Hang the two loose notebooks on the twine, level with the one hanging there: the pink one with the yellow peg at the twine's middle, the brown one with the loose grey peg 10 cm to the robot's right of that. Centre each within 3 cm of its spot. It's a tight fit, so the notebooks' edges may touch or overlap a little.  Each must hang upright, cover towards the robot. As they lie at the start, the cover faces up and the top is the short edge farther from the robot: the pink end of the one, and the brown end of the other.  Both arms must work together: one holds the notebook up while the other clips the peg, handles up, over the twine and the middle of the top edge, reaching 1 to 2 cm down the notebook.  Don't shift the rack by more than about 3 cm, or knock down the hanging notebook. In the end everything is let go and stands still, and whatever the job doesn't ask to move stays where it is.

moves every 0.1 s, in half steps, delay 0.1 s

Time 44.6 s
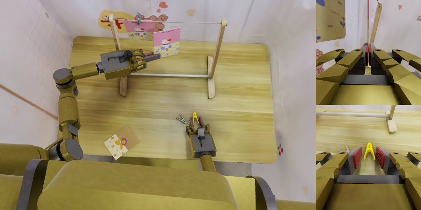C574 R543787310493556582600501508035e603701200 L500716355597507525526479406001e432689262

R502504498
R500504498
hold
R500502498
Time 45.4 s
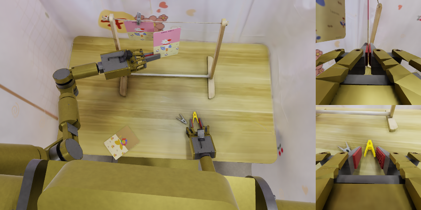C574 R543788308493557582600501507035e602701199 L500716355597507525526479406001e432689262

R502504498
R500504498
R500500500
R500500500
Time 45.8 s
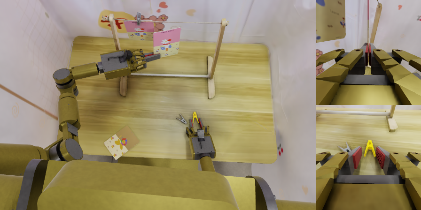C574 R543788308493556582600501507035e602701199 L500716355597507525526479406001e432689262

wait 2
R500500500
R500498502
R500498500500500500491
R500500500500500500491
R500500500500500500486
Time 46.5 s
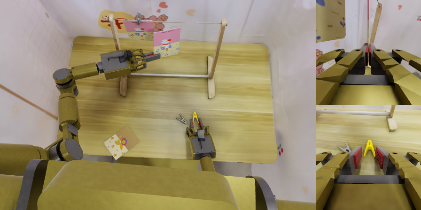C574 R543788308493556582600501507025e602701199 L500716355597507525526479406001e432689262

R500498500500500500493
R500500498500500500486
R500500498500500500491
R500498500500500500495
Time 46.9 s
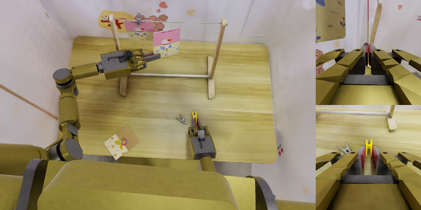C574 R543788308494556582600501507010e602701198 L500716355597507525526479406001e432689262

hold
R500498500e493498489
R500496500e493498489
R500480500
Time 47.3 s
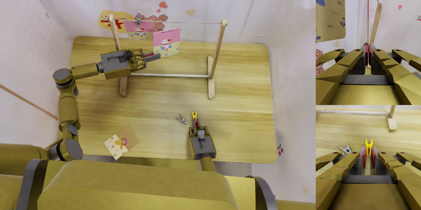C574 R543788308493557582600501507010e602700197 L500716355597507525526479406001e432689262

R500464500
R502468498
R500476500
R500486500
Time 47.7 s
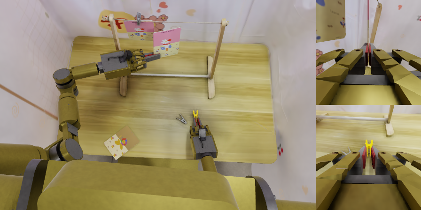C574 R543782308494557582600501507010e602700194 L500716355597507525526479406001e432689262

R502496500
hold
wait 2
R500488500
R500478500
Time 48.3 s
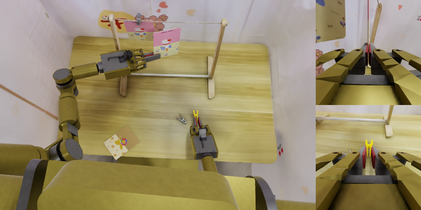C574 R543780308494557582600500507010e602699193 L500716355597507525526479406001e432689262

R516476521493508507500
R532474541485514514500
R546472562480522522500
R556474575474528527500
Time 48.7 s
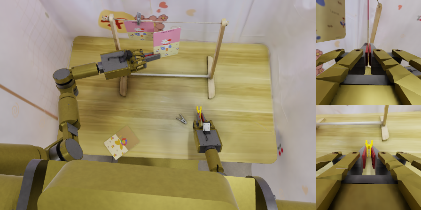C574 R549776315495565576599510498010e600699194 L500716355597507525526479406001e432689262

R551460569472530527500
R542452556469532529500
R527438548471532531500
R520428544473532531500
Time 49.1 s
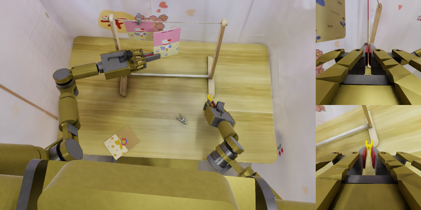C574 R559767326496581559591527470010e595702208 L500716355597507525526479406001e432689262

R508420537471532531500
R493412535471532531500e466494624
R481404532473532529500e473484631
R475402529472530527500
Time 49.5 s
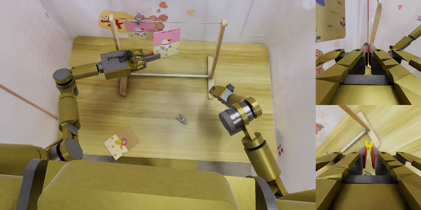C574 R558750331489591539573535441010e586700232 L500716355597507525526479406001e432689262

R463392530472530527500
R448384527471532529500e458444629
R442384528475528529500e473438619
R445384530478524524500
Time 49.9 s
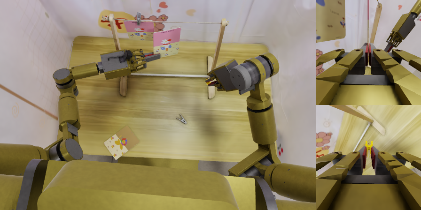C574 R548727336476594522550532419010e578690257 L500716355597507525526479406001e432689262

R438386526478526524500
R436386526478524522500e509426594
R441390530480520520500e521422588
R441388532482520520500
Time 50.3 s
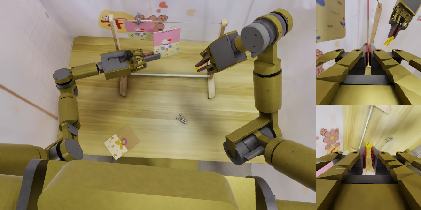C574 R534703340462592511529523407010e575674277 L500716355597507525526479406001e432689262

R441390532480520520500
R439392532482520520500e514414561
R443394534484518518500e515414555
R449402533483516516500
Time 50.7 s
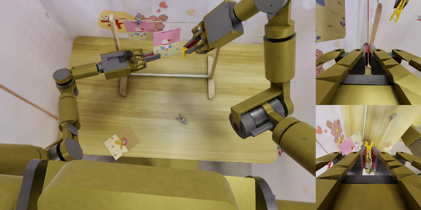C574 R521681346450587503512510401010e577656290 L500716355597507525526479406001e432689262

R457414528487514513500
R462432522489512511500e512442525
R477456516495508507500e522460520
R489474511498504504500
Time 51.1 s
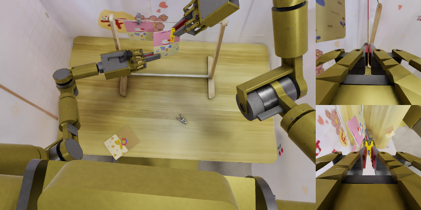C574 R513666351443582501502502400010e578644296 L500716355597507525526479406001e432689262

R495488507
R498496502e508496503
hold
hold
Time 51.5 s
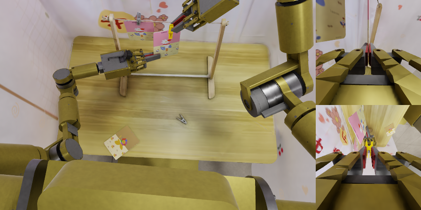C574 R513665351443582500502501400010e580641297 L500716355597507525526479406001e432689262

hold
hold
R501500508 L502496504
R500500516 L505490508
R501498534e532462515 L509488511
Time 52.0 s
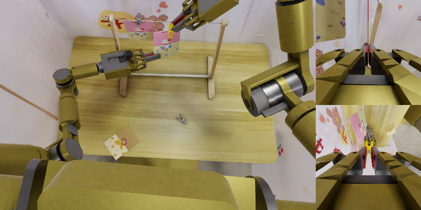C574 R513665353443582500502502400010e581639298 L501716355597507525526478406001e432690262

R505498548e540444520 L509486513e472512501
R511498553 L507486511e464518498
R507498552 L507490507
R504496536 L503496506
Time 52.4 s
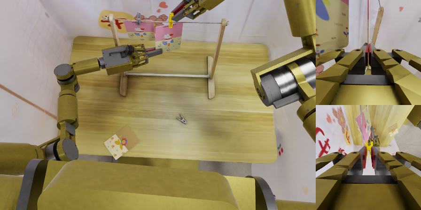C574 R514665364443582500502502400010e586629301 L502713358596507525526478406001e428691263

R504496522e517452506
R501498510e517472504 Le477510494
R504502504 Le477510494
hold
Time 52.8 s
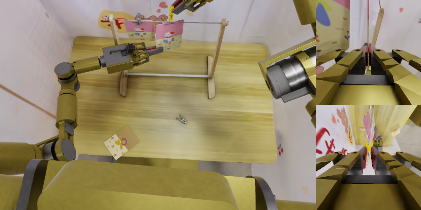C574 R514664367442582500502502400010e587622302 L502712359596507526527479406001e427691263

hold
hold
hold
hold
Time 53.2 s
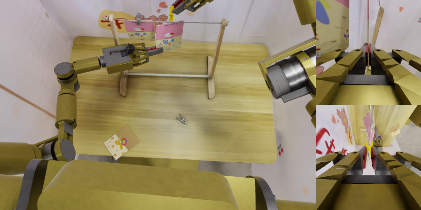C574 R514664367442582500502502400010e587622302 L503712358597506525526479406001e426692263

hold
hold
hold
R500502498 L500496498
R502504498 L499492494
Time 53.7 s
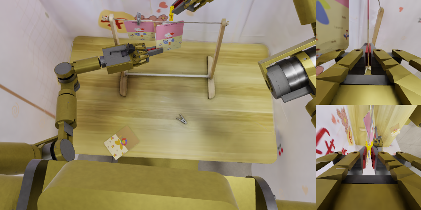C574 R513664367442582501502502400010e588622302 L503712358597507525526478406001e426692262

R502502498 L499492494
R502502496e518496502 L500490496e475512490
R502502496e518494502 L500494496e473512493
R504504500 L501502494
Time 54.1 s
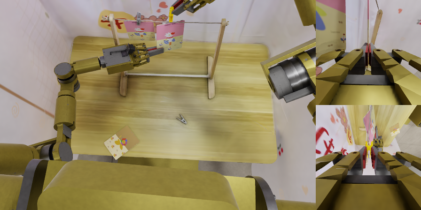C574 R514664366442582500502502400010e590623302 L503710357597507525526478406001e424693261

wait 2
R500502500
R500504500
R500506500
R500506500
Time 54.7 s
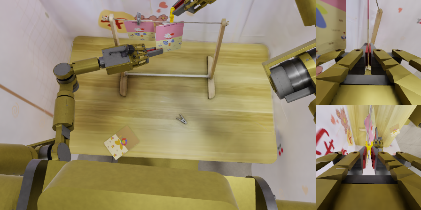C574 R514665366442582500502501400010e591623302 L502711357597507525526478406001e423694261

R500504500e516488502
Re518484502
R504506502
R502506500
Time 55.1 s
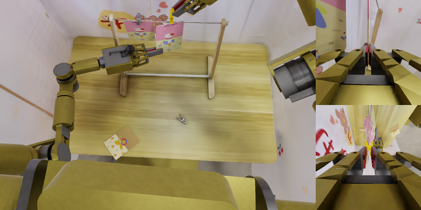C574 R514666366442582500502502400010e593622302 L502711357597507525526478406001e423694261

R500504500
R500506500
R500506500e512488501
Re514486503
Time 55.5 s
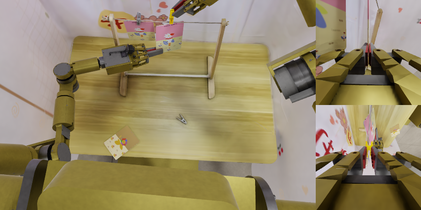C574 R513667365442581500502501400010e594623302 L502711357597507525526478406002e423694261

R504506500
R500504500
R500504500
R500506500
